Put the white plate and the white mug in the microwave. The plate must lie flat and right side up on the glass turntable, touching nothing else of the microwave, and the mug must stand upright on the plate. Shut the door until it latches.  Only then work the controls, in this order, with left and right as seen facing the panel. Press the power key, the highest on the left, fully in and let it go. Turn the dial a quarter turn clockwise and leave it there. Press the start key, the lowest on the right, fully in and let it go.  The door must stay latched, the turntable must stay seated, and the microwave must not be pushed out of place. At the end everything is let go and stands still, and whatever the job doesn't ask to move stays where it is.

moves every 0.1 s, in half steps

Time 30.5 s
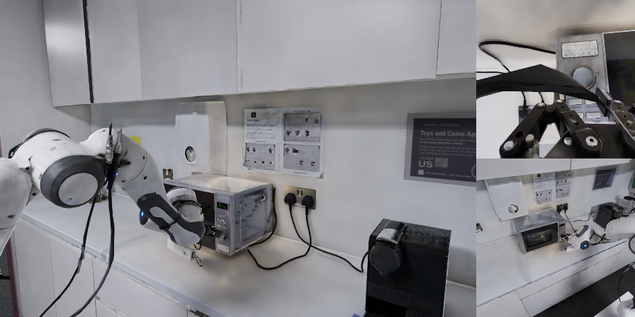C507 R482608531561543566428496569043e408523404

R505492476485496499460e492490489
R515510492487496500461
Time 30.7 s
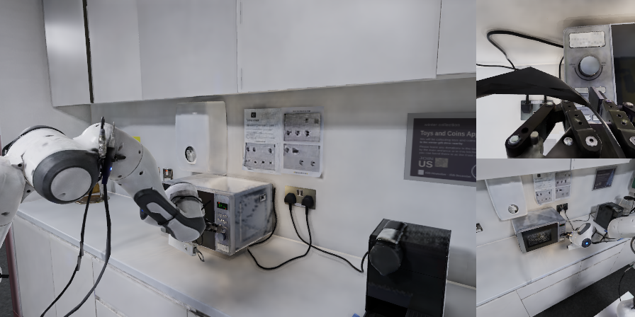C507 R485604529562544565428498569026e407521403

R511526514490496502470
R507534528491496505479
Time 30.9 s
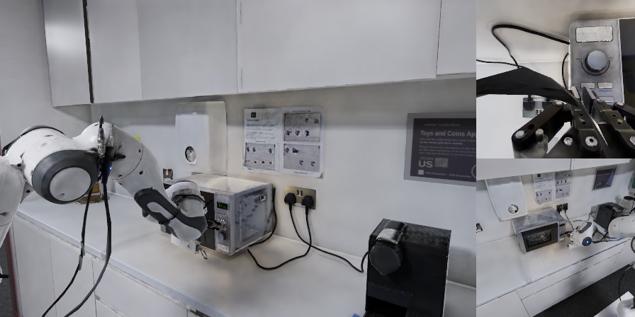C507 R486603529563543565428500570012e407521402

R498542528493494505488
R491546524492494507500
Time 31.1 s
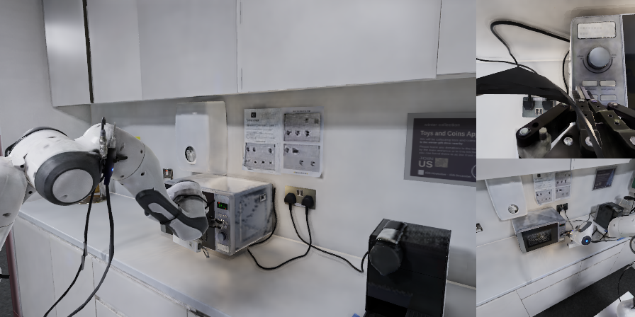C507 R488602530563543565428500570000e408522403

R487546518492494507500
R484546515493494505500
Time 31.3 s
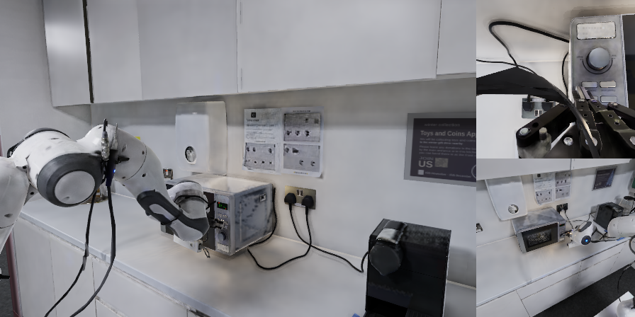C507 R488602531563544565428500570000e409523403

R485542513493494505500
R483542512493494505500
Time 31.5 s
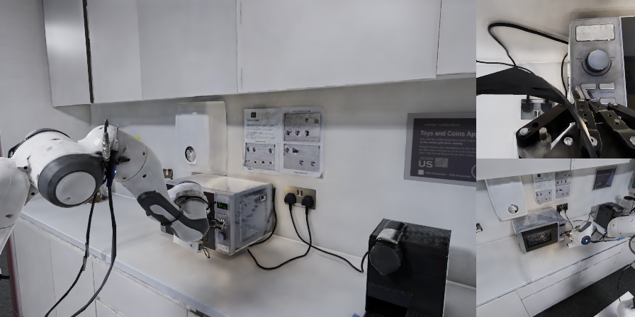C507 R487604531562545565428500569000e409523404

R486538511494496504500
R491526509
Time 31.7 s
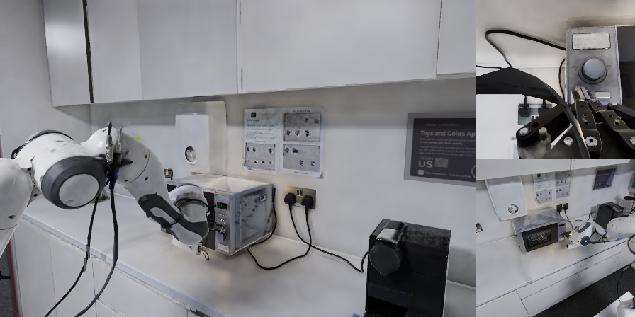C507 R486607532560546565427500568000e410524404

R496512505
hold
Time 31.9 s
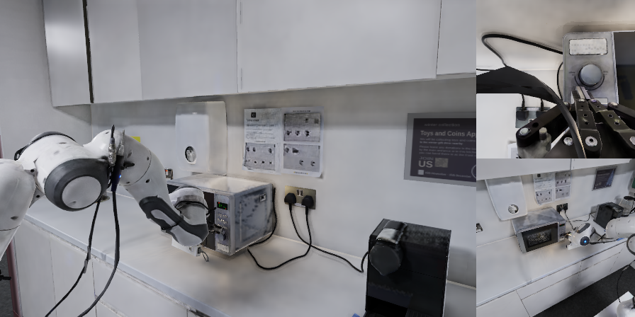C507 R486608532560547565426500568000e411525405

R504494497
R502494496
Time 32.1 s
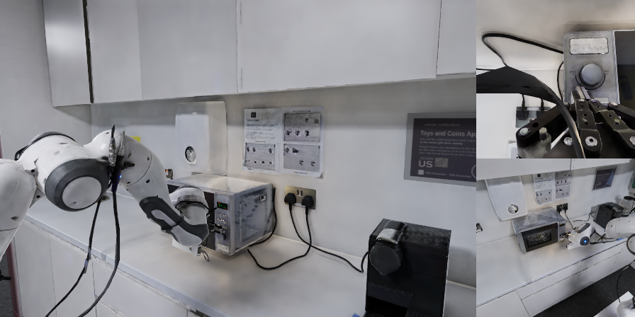C507 R486608533560547565426500568000e411525405

R499496497
R499498497
R497498496
R497498496
R497498496
R497498496
R497498496
R502498501
R505498504
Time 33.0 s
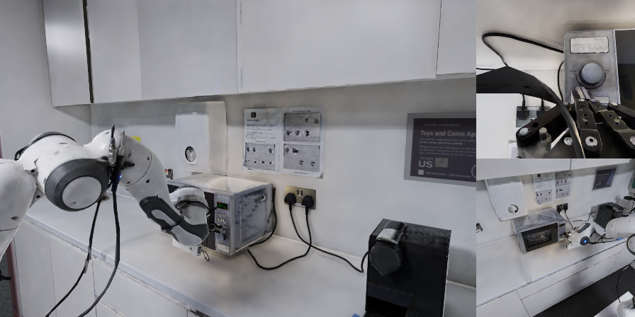C507 R486608533560547565427500568000e411525405

R507498508
R510498511
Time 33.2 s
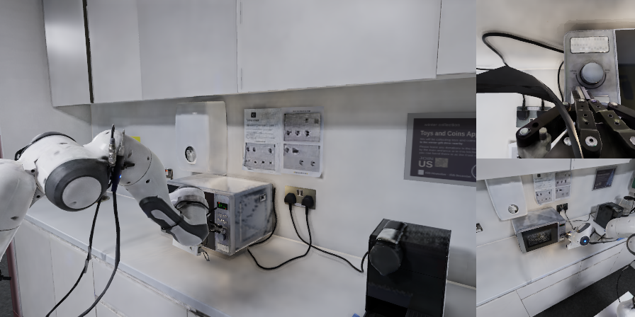C507 R487608533560547565427500568000e411525405

R513498515
R514500518
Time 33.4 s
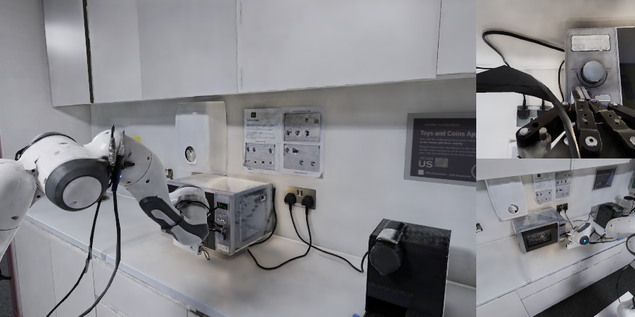C507 R487607533561547564427501568000e411525406

R510502516
R507506512
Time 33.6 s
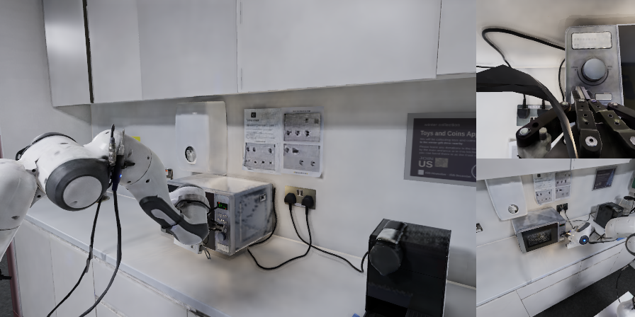C507 R488607534561547564427501568000e411525406

R506508512
R506508512
R506508512
R506508512
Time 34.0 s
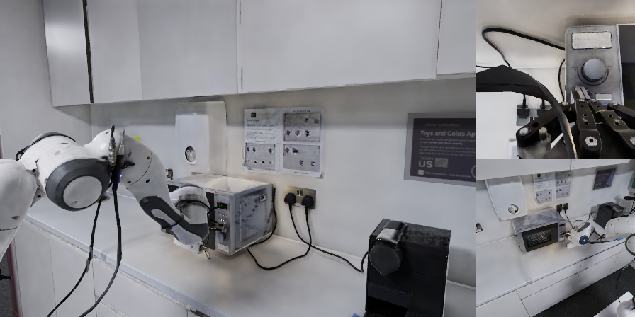C507 R488607534561547564427501568000e411526406

R506508510
R505508509
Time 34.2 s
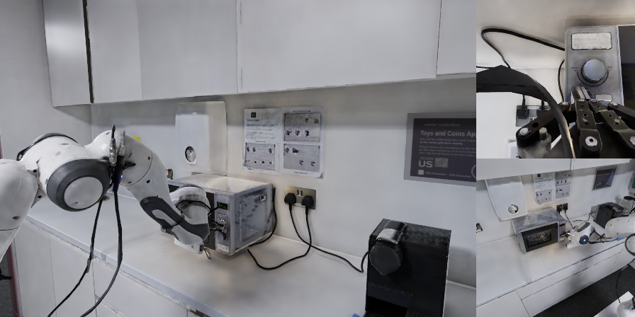C507 R488607534560547564427501568000e411526406

R505504509
R505504509
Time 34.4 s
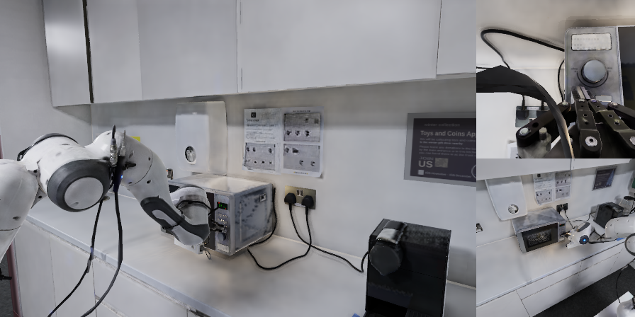C507 R488607534560547564427501568000e411526406

R505502509
R505502509
R505502509
R505502509
R505502509
R505502509
R505502509
R505502509
R491502491
R477502474
R452492448502504501526
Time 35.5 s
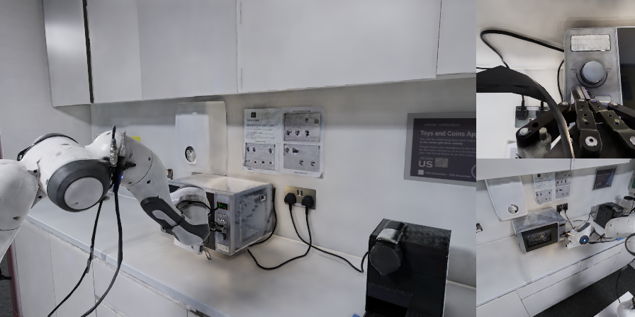C507 R487608534560547565426501568000e411526406

R427480421502510501526
R416460402501518498540
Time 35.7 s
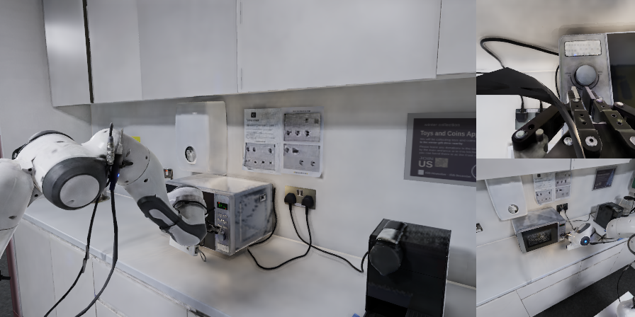C507 R484608532558548565426498568012e410524404

R410442391498524495540
R420442398497524492540
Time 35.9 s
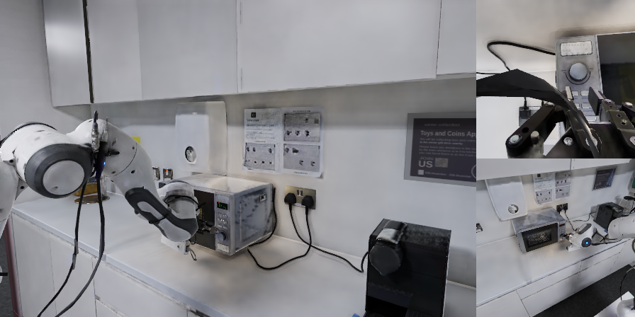C507 R476604527560549564429496570033e402517402

R435450405498524490540
R460470421498520490540
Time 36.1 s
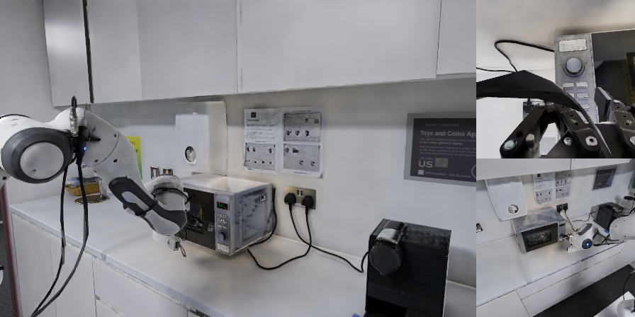C507 R471600523562548562431497572050e393512401

R479488437497516492540
R493500450498512495534
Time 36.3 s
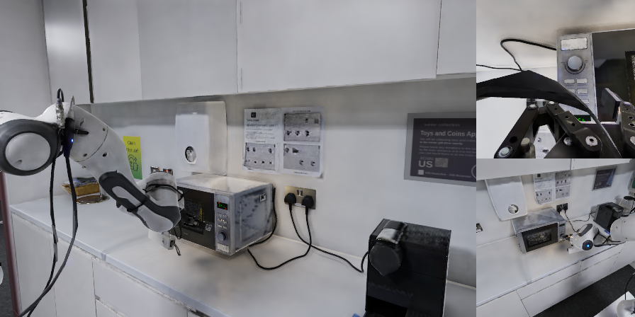C507 R470598521564548560432499573067e389510400

R499504460498510495525
R501506465500510496517
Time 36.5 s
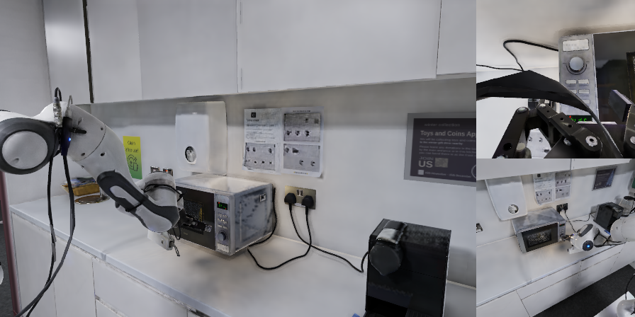C507 R470599519565548559433499574084e388510400

R500504471500510496508
R496500476499506497500
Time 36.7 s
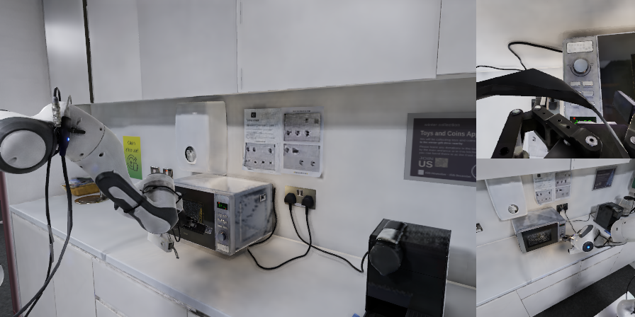C507 R470599518566548558434499575088e387510400

R494496484
R497492492
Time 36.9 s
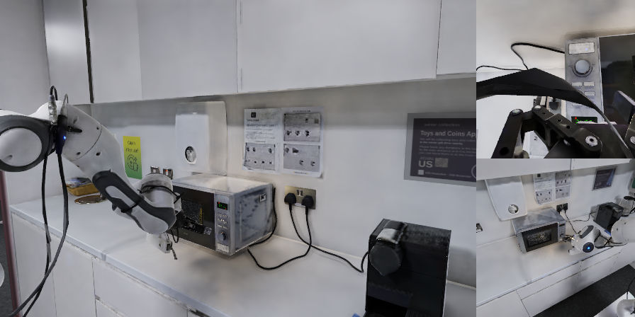C507 R470600516567548557435500576088e386509400

R499494497
hold
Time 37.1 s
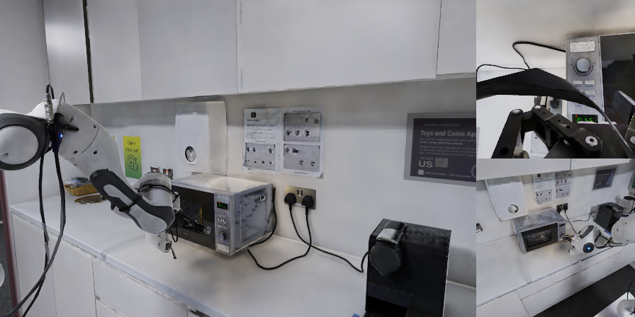C507 R470599516568547557435500576088e384508400

hold
R503504504
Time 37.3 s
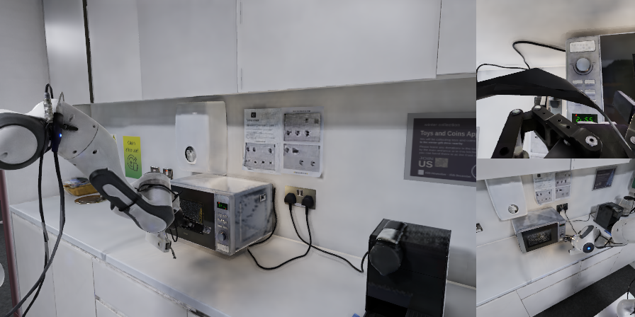C507 R470598516568547557436500576088e384508400

R503504504
R502504505
R500504504
R500504504
R500504504
R500504504
R500502504
